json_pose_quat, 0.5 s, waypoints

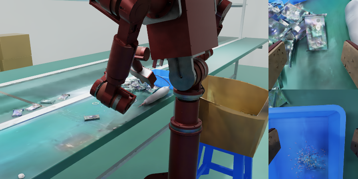R 322 -407 106, 21 2 -98, -1 -100 -3, 74. L 224 -135 67, 8 -71 -70, -96 12 -24, 56. Camera -444 939 440, 55 -78 -31, -82 -58 0
{"right": {"position": [0.322, -0.407, 0.106], "rotation": [0.013, -0.994, 0.006, -0.104], "gripper": 0.074}, "left": {"position": [0.224, -0.135, 0.067], "rotation": [0.207, 0.577, -0.718, 0.331], "gripper": 0.056}}

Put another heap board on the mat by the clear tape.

{"right": {"rotation": [0.014, -0.994, 0.006, -0.105]}, "left": {"position": [0.211, -0.217, 0.063], "rotation": [0.228, 0.587, -0.685, 0.366], "gripper": 0.055}}
